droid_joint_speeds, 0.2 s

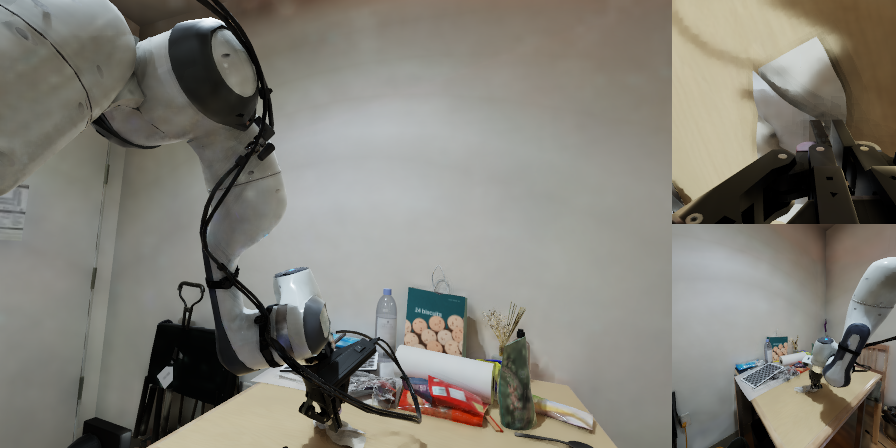R joints 7 35 -14 -121 -20 177 -48, 653 -67 39, 35 -17 -92, -84 38 -39, 9. Camera -22 -312 396, 93 36 9, 36 -93 5

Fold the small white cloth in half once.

[0.10, 0.07, -0.09, -0.03, -0.01, 0.13, 0.06, 0.99]
